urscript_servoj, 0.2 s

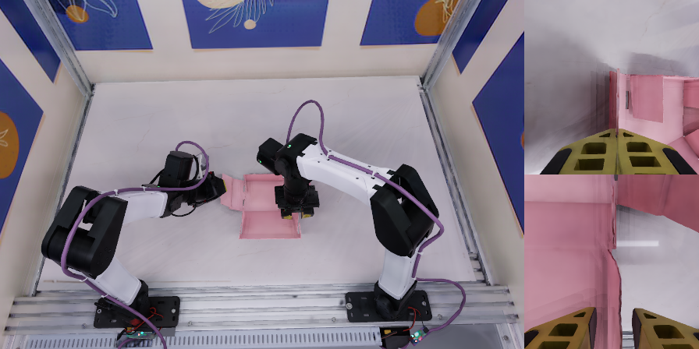R joints 44 105 80 -73 -2 43, 214 -91 85, -12 -6 -99, 2 -100 6, 25. L joints -20 93 36 10 27 -40, 320 105 44, 40 -62 -67, 0 -73 68, 1. Camera -178 -5 964, 51 0 -86, -2 -100 -1
servoj([0.7646, 1.8282, 1.3997, -1.2758, -0.0376, 0.7589]) # right
rq_move(187) # right
servoj([-0.3537, 1.6202, 0.6264, 0.1682, 0.4653, -0.6921]) # left
rq_move(253) # left

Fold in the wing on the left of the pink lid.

servoj([0.7628, 1.8249, 1.3979, -1.2699, -0.0403, 0.7603]) # right
rq_move(184) # right
rq_move(255) # left
